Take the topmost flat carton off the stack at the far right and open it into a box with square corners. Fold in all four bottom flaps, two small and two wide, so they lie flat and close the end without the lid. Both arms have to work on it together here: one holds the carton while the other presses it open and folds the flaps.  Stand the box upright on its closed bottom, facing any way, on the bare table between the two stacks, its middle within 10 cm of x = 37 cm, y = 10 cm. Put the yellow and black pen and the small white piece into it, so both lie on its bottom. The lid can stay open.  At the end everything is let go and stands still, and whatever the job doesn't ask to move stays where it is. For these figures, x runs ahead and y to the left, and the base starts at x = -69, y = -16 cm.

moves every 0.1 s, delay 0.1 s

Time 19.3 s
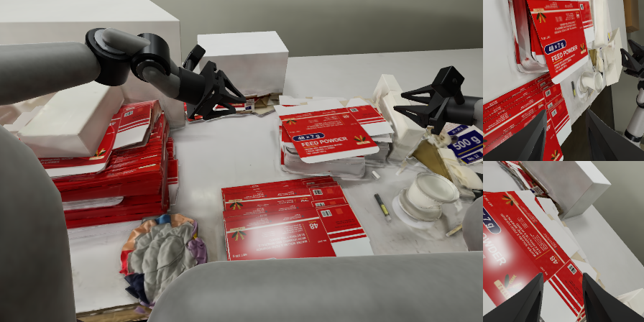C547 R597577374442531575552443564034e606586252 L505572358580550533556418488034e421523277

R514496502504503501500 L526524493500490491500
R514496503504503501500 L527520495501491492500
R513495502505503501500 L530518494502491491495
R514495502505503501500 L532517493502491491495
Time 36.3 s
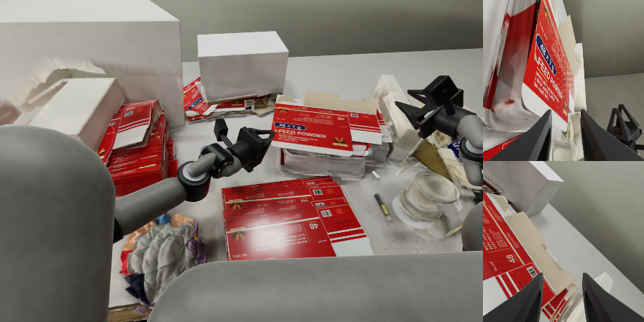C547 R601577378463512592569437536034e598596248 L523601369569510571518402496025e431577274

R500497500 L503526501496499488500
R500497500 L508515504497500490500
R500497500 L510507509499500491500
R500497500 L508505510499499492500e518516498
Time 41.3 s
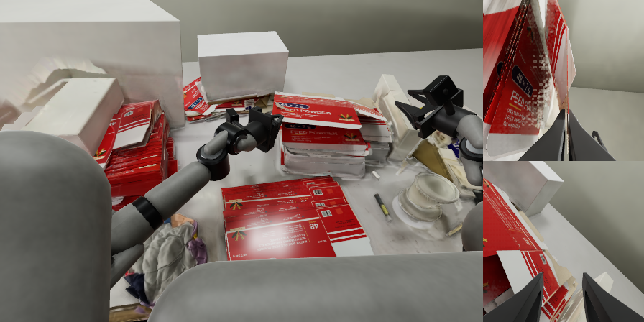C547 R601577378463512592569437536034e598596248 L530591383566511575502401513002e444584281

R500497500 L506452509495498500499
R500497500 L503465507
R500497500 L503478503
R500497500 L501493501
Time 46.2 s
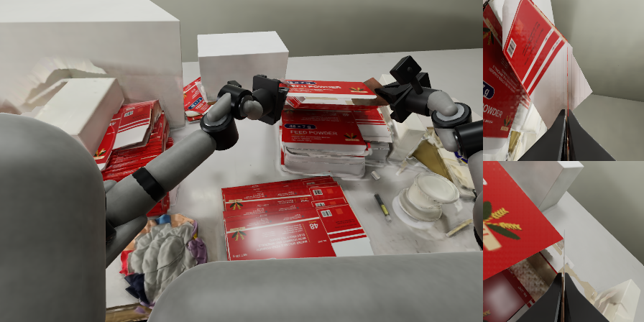C547 R591580391461529587567444549002e602590261 L532577386564513575501401517002e445579287

R500497500 L500498500
R500497500 L500498500
R500497500 L500497500
R500497500 L500497500
R500497500 L500497500
R500497500 L500497500
R500497500 L500497500
R500497500 L500497500
R500497500 L500497500
R500497500 L500497500
R500497500 L500497500
R500497500 L500497500
R500497500 L500497500
R500497500 L500498500
R500497500 L500498500
R500497500 L500497500
R500497500 L500497500
R500497500 L500497500
R500497500 L500497500
R500497500 L500497500
R500497500 L500497500
R500497500 L500497500
R500497500 L500497500
R503488499506504503498 L505490496502498499499
R506480498512507507498 L510482492504497497499
R508473498516508510498 L512479490505496496499
R509475497515508511498 L513481490505496496499
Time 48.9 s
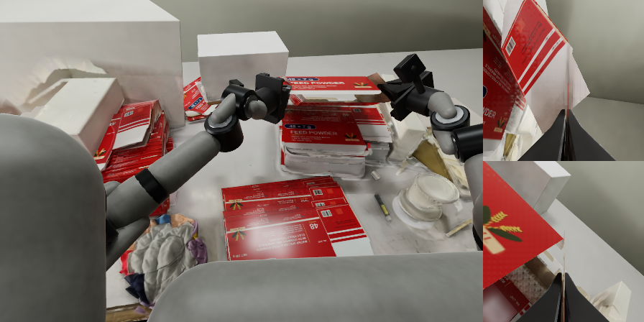C547 R592576391464519591572444540002e600592261 L533574384562510578499401514002e445579287

R508477498515508511498 L514483490505496495499e505497501
R508478498515507511498 L514485490505496495499e504496502
R507481498515505512498 L514487491505497496499
R507484499514504512498 L514488492505497496499
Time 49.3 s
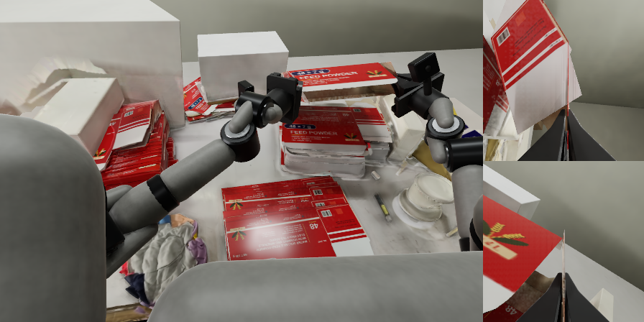C547 R596568391473492596585452520002e591598261 L539568380557500582491401506002e448581287

R507488500514504512498 L515492492505497495499
R506492501514503513498 L515495492505497495499
R506494502513502514498 L516498492505497495499
R506492502513502513498 L516498492506497494499
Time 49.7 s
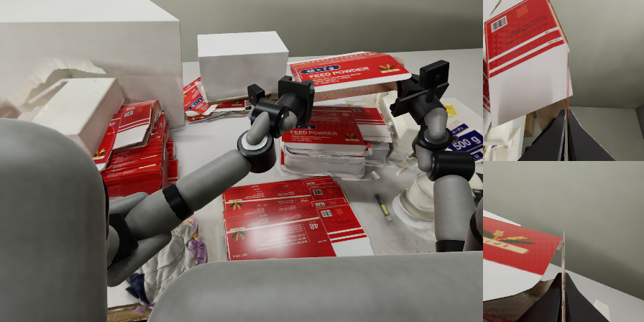C547 R599567391479473594592463510002e584601262 L544568378553492584487401499002e452584286

R505493503512501513498 L515500493505497494499e512503499
R504495503512500513498 L515501494504498495499e512502499
R502495502507500507498 L510497496503500497540
R499493501503500502498 L505494498502500498540
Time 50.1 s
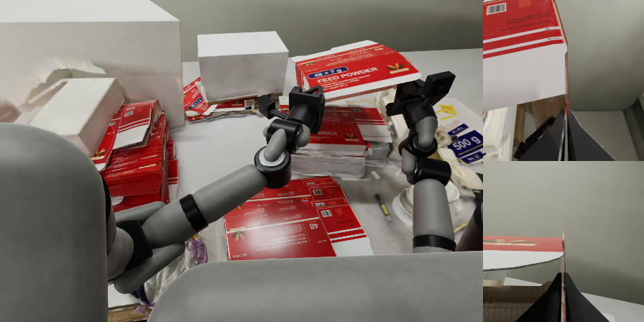C547 R601567391486457589597478505002e579602267 L549570377549484586481402493007e457586286

R500493500 L502494498501500500539
R500494500 L501494499501500500518
R500494500 L501495499501500500506
R500494500 L501495499
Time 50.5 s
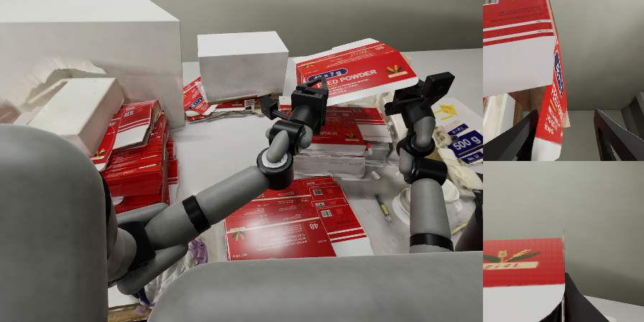C547 R601566392486455588598479505002e578602267 L550570376549483586480402492049e458587285

R500495500 L501495499
R500496500 L500496500
R498496498499498502498 L499482496502502501500
R497496497498496504498 L499467492504503502500
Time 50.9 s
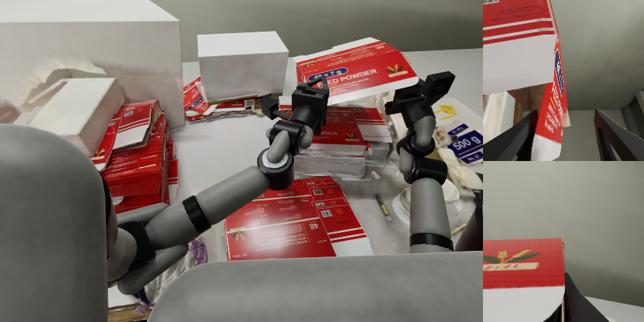C547 R601565391487455588598480505002e578602267 L550569376549482585480402491050e457586286

R495496496497494504498 L499458490506504503500
R497500497497496502498 L499473494504502503500
R497502496497496502498 L498476495504502503505
R497501495497495504498 L498468494505503504505e487475512
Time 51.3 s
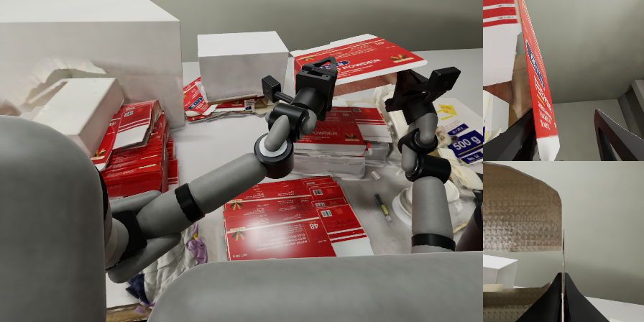C547 R599564391484456588598485510002e578602266 L550557372553479582483403486052e454581289

R496498494497494504498 L498460493506504504500e485470514
R498499496497496502498 L499471496504503503500
R497499495497495503498 L498474498504503503500
R496500494496493504498 L498471500505504505500
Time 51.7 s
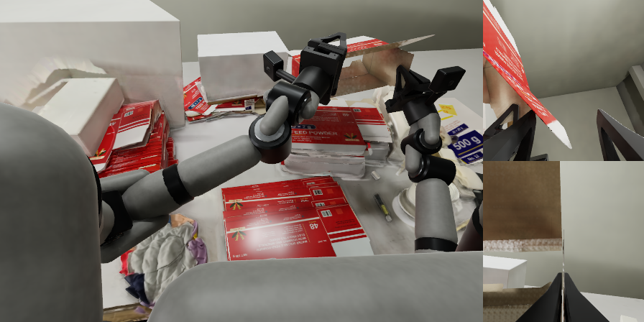C547 R598563389481457588598491517002e579603264 L550545370558475577487403479054e450574293

R495499493496492504498 L497460500507504505500
R498499495497495503498 L499472499504503503500
R495499494497494504498 L498475502505504504500e490475507
R492498492496490506498 L496470507508506506500e488470508
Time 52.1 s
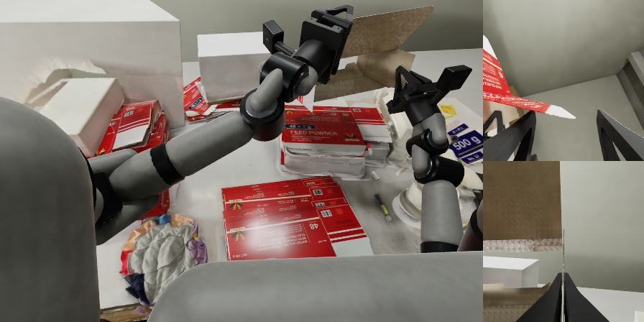C547 R596563388477459588597497524002e580603262 L550534369563473572490404473054e448568295

R493498491496490506498 L494465509510505506500
R492498490495489507498 L492470508511507506500
R489498489493487509498 L491476507512510508500
R490497489494487509498 L480482497511509510493
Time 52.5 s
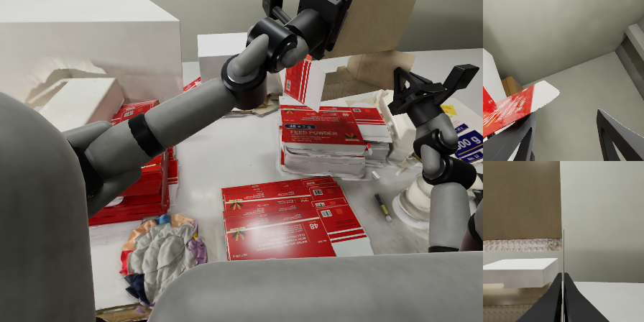C547 R594563385469462587593509537002e581603260 L548523371573470561495408460054e442559297

R491497489495487508498 L476486481510509510493
R492499491496490506498 L481491477507508508500e476492485
R492498492496491506498 L480494479506507507493e479495485
R491497491495489507498 L478496476506507508492
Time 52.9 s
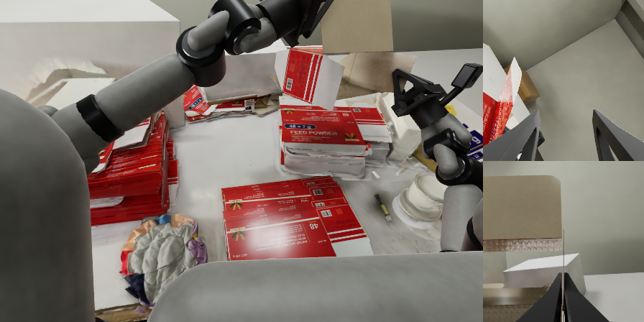C547 R590562381460464584583523550002e583603258 L539517364584472546501415447044e431551291

R493496491496490506498 L479497476505507509500
R492496491496490506498 L477494477506507508493
R490497490495489507498 L478493473507509509493
R492496491497490506498 L481495477506508508500e482485483
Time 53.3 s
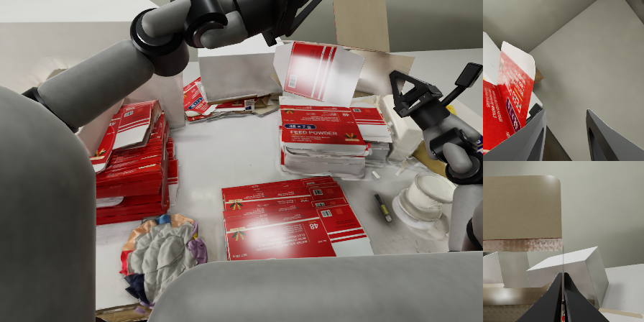C547 R588562378452465581573535559002e584603258 L531516353592480534505421439031e423546284

R491496490496489507498 L481497477506508509493e485485483
R490497489494487509498 L481498472507511510493
R491496488494486510498 L483499473509512512490
R490497488495485510498 L487501477509512512494
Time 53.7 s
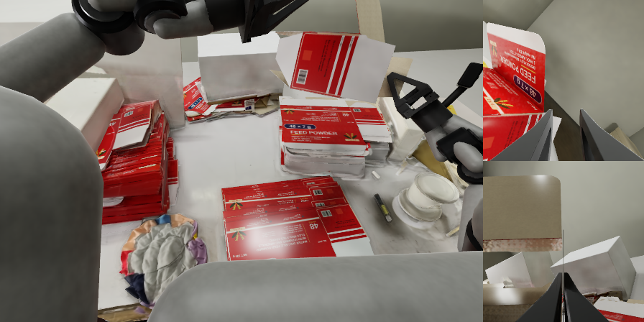C547 R584562374444464575558547566002e585602257 L524516343598491518507428430021e417540278

R495498493497491506498 L493499487506507508500
R495495493497492506498 L495499490506506508494
R493495491496489508498 L495502487508509509494
R496496493497491506498 L496499490507507507500e499483497
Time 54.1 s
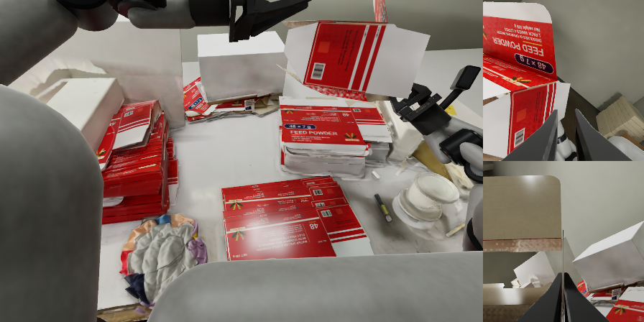C547 R581562372438463569545555570002e586601258 L523518336600501507506435424013e416536276

R497496494497492505498 L497499492505505506500e499484497
R495495493497492506498 L497500491505506507500
R496494493498493506498 L497500492505506506500
R497495494498494505498 L497498494505505505500
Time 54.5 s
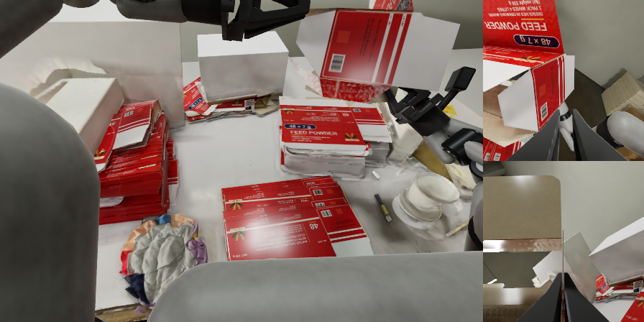C547 R579561370434461564533562571002e587600259 L522520333599511498505442419011e416532276

R499496496499496503498 L499497495503503503500
R499496496499496503498 L499497495503503503489
R498496494498494504498 L498497494504504504489
R497496493498493505498 L498497492504505505500
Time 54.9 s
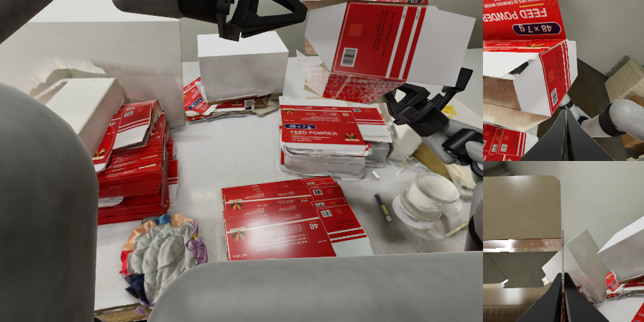C547 R578561368432460561525566571002e588600260 L521521330598518493504446416000e416531276

R498495495499495503498 L499497495503503503500
R499495497 L500496498
R500495498 L500496499
R500496498 L500496499
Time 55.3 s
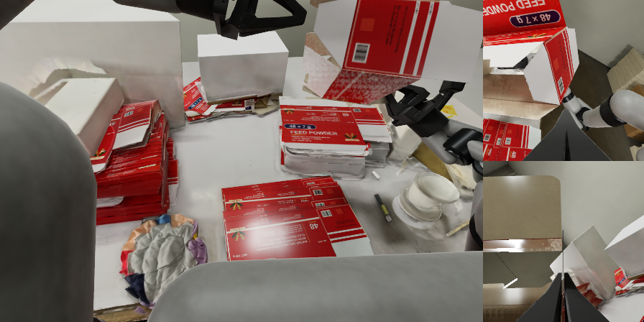C547 R577561368431459560522567571002e588600260 L521521329597521491503449414000e417530277

R500497497 L499496499
R500497497 L499496500
R501497498 L500497500
R501497499 L500498500
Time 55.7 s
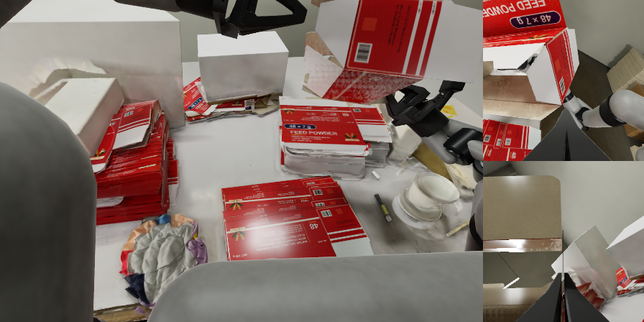C547 R577561367431459559521567571002e588600260 L521521329597521491503449414000e417530277

R501497499 L500497499
R500497499 L500497499
R500497500 L500497500
R500498500 L500497500
R500498500 L500497500
R500498500 L500497500
R500498500 L500497500
R500497500 L500497500
R500497500 L500497500
R500497500 L500497500
R500497500 L500497500
R500497500 L500497500
R500497500 L500497499
R500497500 L500497500
R500497500 L500497500
R500497500 L500497500
R500497500 L500497500
R500497500 L500497500
R500497500 L515500502501503501500
R500497500 L529502504503505503500
R500497500 L526500503503504503500
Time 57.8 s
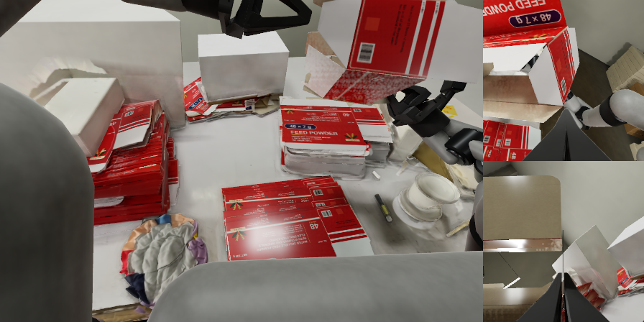C547 R577561367430458559520567572002e588600260 L524522330597522489501449414000e419531279

R500497500 L518504510503501501500
R500497500 L514517521
R500497500 L510514516
R500497500 L516509508
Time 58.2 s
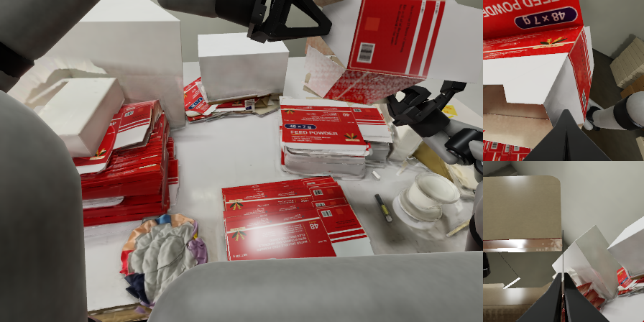C547 R577561367430458559520567571002e588600260 L532528335596524487501451413000e426535289

R500497500 L524510508
R500497500 L513514518
R500497500 L494514526
R500497500 L485515529
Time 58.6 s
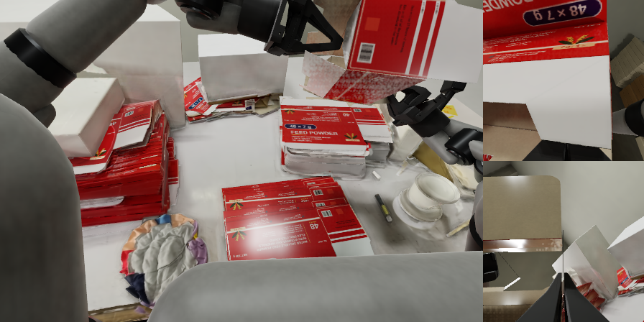C547 R577561367431458559520567571002e588600260 L536533341596524486500452412000e430540293

R500497500 L492519528
R500497500 L498520527
R500497500 L502515521
R500497500 L503516521
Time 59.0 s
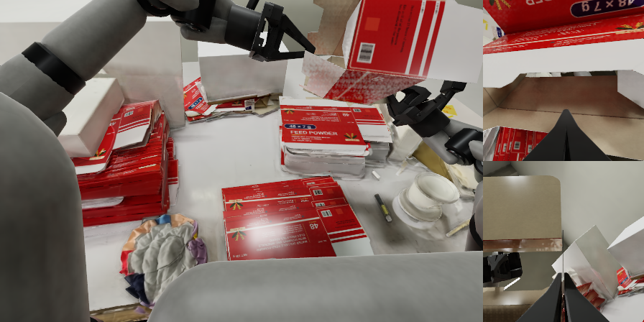C547 R577561367430458559520567571002e588600260 L533542352596525488501452412000e432543295

R500498500 L503518525
R500497500 L502516522
R500497500 L503514521
R500497500 L503516525
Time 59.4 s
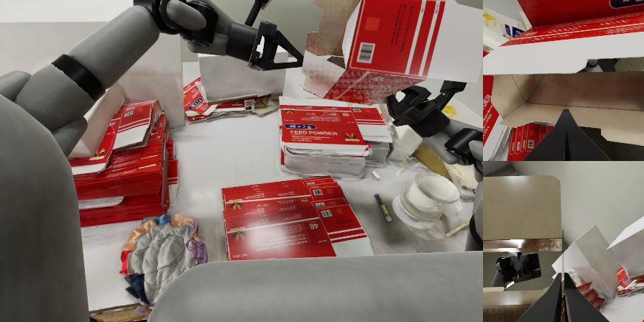C547 R577561367430458559520567571002e588600260 L532549361596524488501451413000e436545297

R500497500 L503515522
R500497500 L503515521e517504509
R500497500 L504515524e520503511
R500497500 L503514522
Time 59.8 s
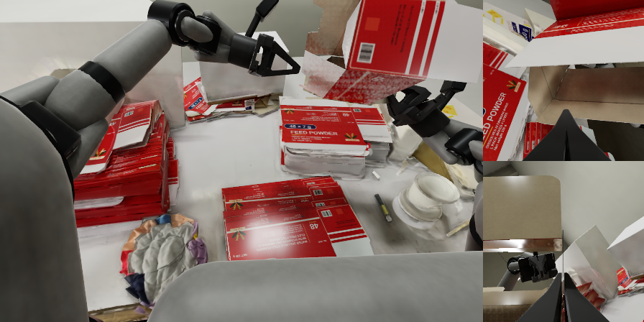C547 R577561367430458559520567571002e588600260 L533557370596525487501451413000e442546301

R500497500 L506512518
R500497500 L510512518
R500497500 L513513520
R500497500 L513515519
